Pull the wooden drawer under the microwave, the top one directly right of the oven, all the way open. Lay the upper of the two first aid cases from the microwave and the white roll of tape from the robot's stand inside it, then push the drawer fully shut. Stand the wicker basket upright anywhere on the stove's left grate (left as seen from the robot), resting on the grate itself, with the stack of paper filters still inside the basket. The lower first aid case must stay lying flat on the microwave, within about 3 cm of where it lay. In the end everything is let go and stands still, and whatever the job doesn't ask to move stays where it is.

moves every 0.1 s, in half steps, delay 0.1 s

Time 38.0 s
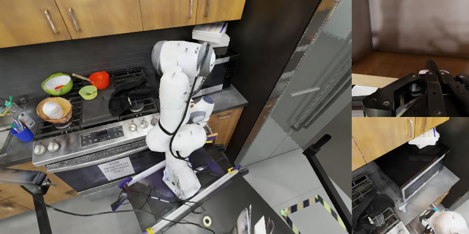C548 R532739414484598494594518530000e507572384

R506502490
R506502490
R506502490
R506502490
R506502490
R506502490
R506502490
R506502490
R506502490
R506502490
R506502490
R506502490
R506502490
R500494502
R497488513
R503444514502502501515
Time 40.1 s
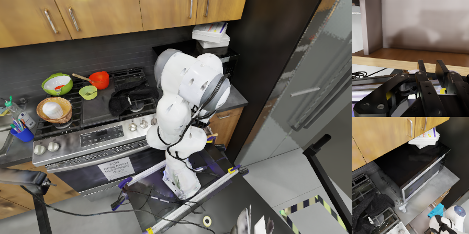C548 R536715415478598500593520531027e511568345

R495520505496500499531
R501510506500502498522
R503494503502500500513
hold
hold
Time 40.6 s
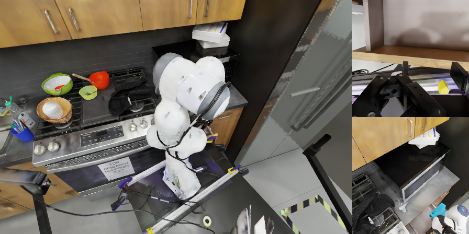C548 R537714415478598500593521532063e510568340

hold
hold
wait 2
R504500499e499500502
R515498494e495498503
R532496488e487498505
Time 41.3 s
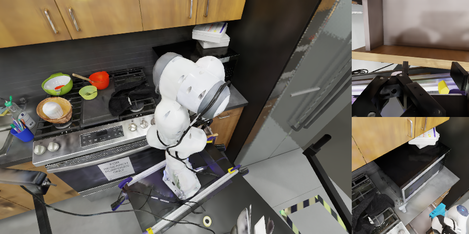C548 R537714415479598500593520531062e510568341

R544494478502502500500e481498507
R553494472e476496510
R557494463504500499500e472496513
R563494457e474496521
R564492451504500499500e477496522
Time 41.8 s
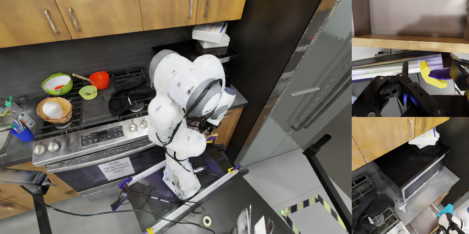C548 R548713410480598502593519531062e506567343

R561494447e482496525
R556496444504500501500e485498529
R552498443505500503500e491498531
R547496442507498502500e497498528
R539498444505498503500e500500525
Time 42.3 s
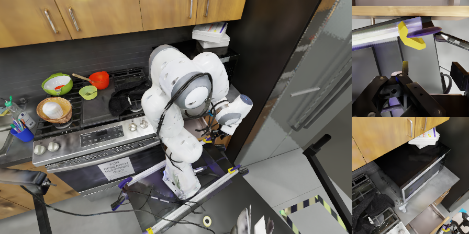C548 R565712395480598506593518531062e502567350

R533498450505500503500e502500522
R526500458504500501500e505500519
R520500466506498500500e503500514
R511500472e502500508
R508500483e503500505
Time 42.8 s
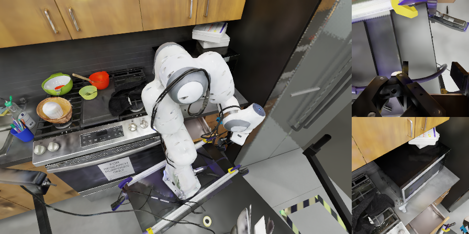C548 R572712383479597510593517532062e503567354

R503498495e501500504
hold
hold
R499498496
hold
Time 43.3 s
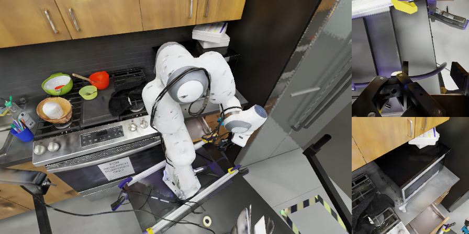C548 R573712382478597511593517532062e503567355

hold
hold
hold
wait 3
R509498477498508500500
R520496456496514499500
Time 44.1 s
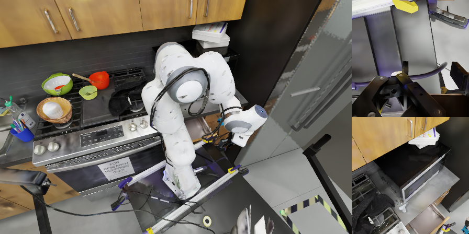C548 R573712382478597511593517531062e503567355

R524494442494516500500
R522492449494514500500
R512496474496508499500
R512496474498508499500
R512496474496510501500
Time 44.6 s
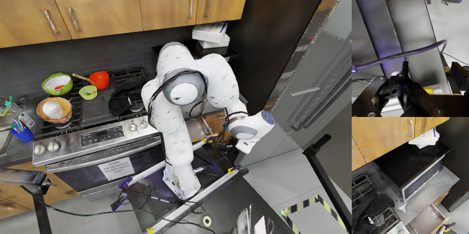C548 R577711371480598509596517521062e503567354

R516496465496510499500
R510498481
R507500488498504500500
R509500487
R510500483498504500500
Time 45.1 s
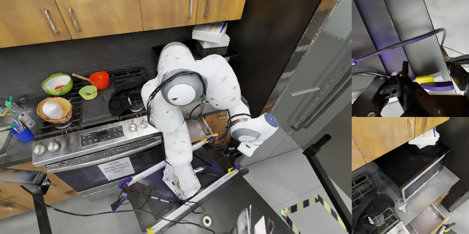C548 R580710365481598508598517514062e503567354

R507500486498504500500
R507500486498504500500
R507498486498504500500
R509498485498506500500
R506500492
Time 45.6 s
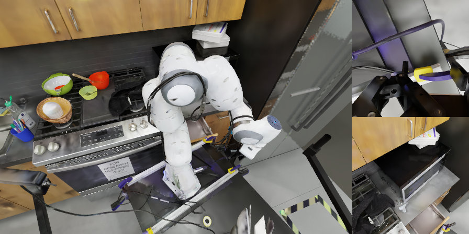C548 R581709361482598507598518510062e504567353

hold
hold
hold
hold
hold
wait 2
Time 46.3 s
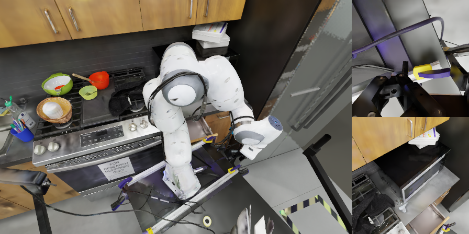C548 R582710360482598507598518509062e504567353

hold
R508492473489488499500
R515486445479478499500
R518480427475476500500
R517480430475476500500
R515482438477476500500
R511486448479480499500
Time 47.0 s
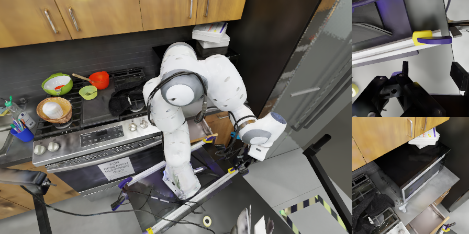C548 R586706346483598486595520524062e504567354

R510488458485486500500
R504492476492494500500
R504494483494494500500
R505494480492492500500
R505494478492492500500
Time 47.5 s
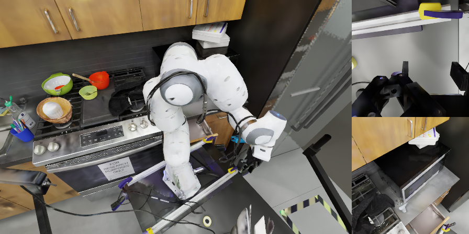C548 R588704338485595474592523532062e504567354

R504494483494494500500
R502496485494494500500
R502496485496494499500
R502496485496494499500
R505494486496494499500
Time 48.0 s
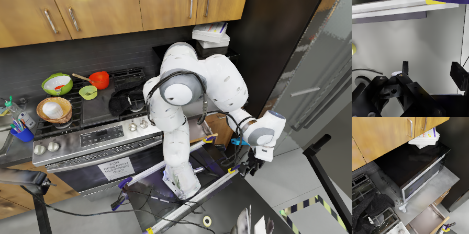C548 R589702334487594468590525536062e504567354

R502496491
hold
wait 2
R498500500e498500500
R495502495500496502500e500500500
R491506490501490506500e502500500
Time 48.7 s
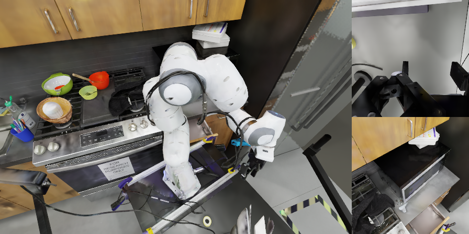C548 R590702332488593466589525538062e504567354

R489508482501486510500e506500499
R486510479501482512500e508500498
R483512475502480514500e510500498
R480512472504476515500e507500496
R477514469505472519500e509500496
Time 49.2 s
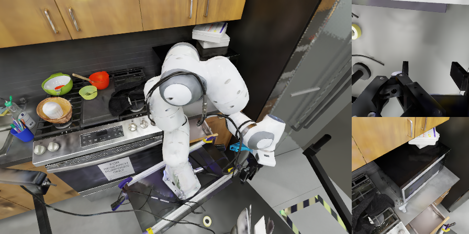C548 R586704327484592465579533551062e505567353

R475514465505470521500e511500495
R472516464505468521500e511500495
R468516463508466523500e509500494
R464518464510464524500e511500493
R463518462511464526500e513502493
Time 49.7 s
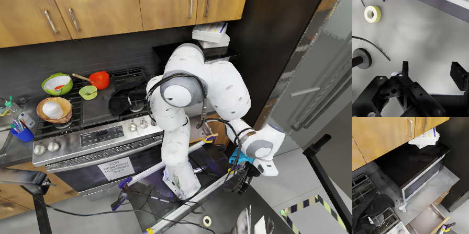C548 R578708318476590464552543574062e508567352

R463518462511462526500e515502492
R462518464513462526500e513502493
R460516465515462525500e510502491
R458516465517462527500e510502491
R457516470517464527500e512502491
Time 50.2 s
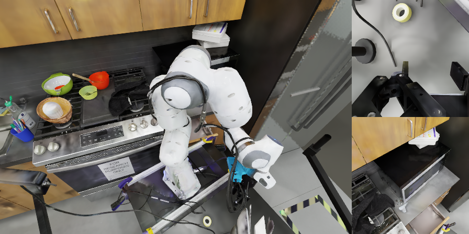C548 R568712309467588465512541590062e510567350

R458516472517466527500e514502490
R460514471517466525500e510502489
R460514473518466522500e508502490
R461512477518468520500e506502492
R462512481518472520500e506502492
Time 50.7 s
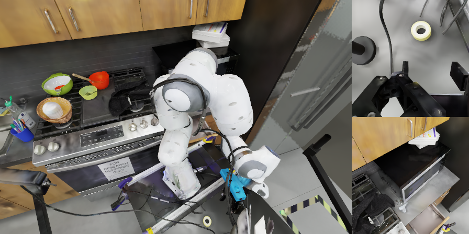C548 R557716302459585466474524593062e513568348

R467512484517474518500e510502491
R471510485515476517500e510502491
R474508486514480513500e504502493
R477506489511484512500e505502495
R481506490511486510500e505502495
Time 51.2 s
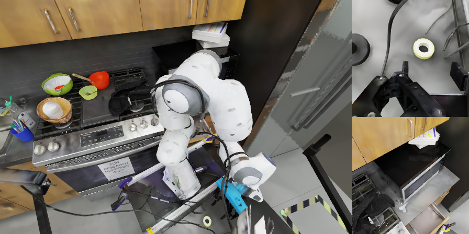C548 R549718299453583468452506587062e514568346

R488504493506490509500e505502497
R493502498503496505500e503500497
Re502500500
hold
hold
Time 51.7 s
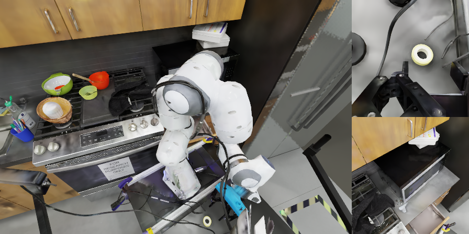C548 R547719298451582469447500585062e515568345

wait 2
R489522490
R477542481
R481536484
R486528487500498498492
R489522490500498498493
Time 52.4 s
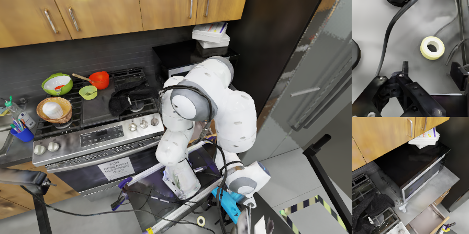C548 R543725295451582470447499585061e521570341

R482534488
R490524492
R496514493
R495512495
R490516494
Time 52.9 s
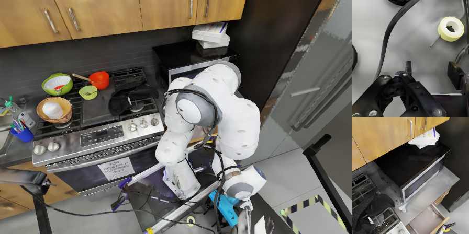C548 R540730293451582469446499584055e525571338

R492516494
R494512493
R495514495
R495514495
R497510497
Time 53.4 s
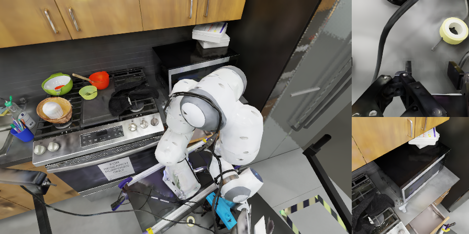C548 R538733292451582470446499584055e528573336

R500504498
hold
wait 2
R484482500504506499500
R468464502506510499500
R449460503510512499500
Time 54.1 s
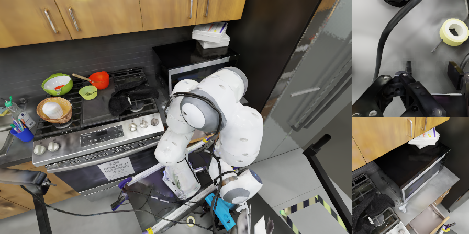C548 R536732291451582472449499586055e527573335

R446474506511512501500
R446494506511514501500
R455500501508510500500
R464500503508506500500
R474508503504504499500
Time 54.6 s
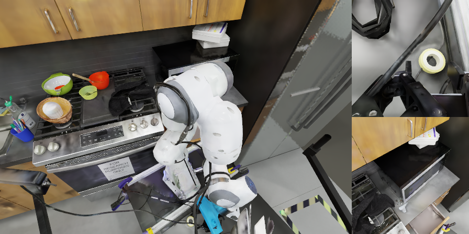C548 R523728292448584484458492590055e515569337

R484514500502504500500
R488518501
R492512500
R495510497
R496512499
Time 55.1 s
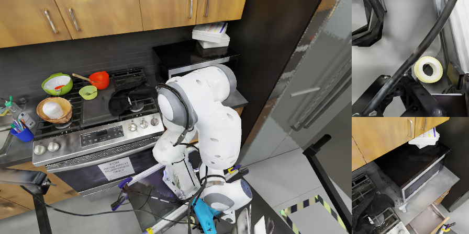C548 R519731292448584486460490591055e517570335

R496516499e531508494
R498516499e534508495
R500510498
R500506500
hold
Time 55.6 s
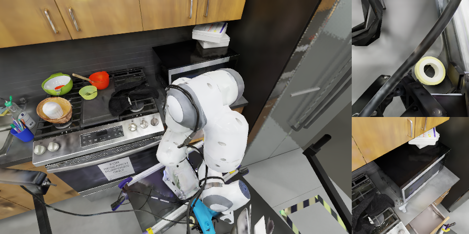C548 R519734292448584486460490591055e521571334

hold
hold
hold
R500500502502500500460
R500500500502500500460
R498500500502500500460
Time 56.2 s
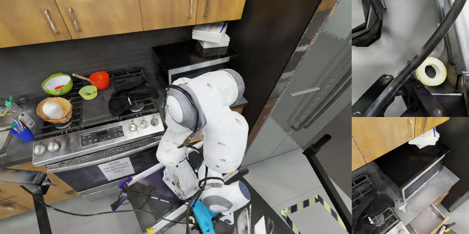C548 R519734291448584486460490591047e521571334

R500500500500500500460
R500498500500500500461
R500498500500500500462
R517478508500500500462
R531456517
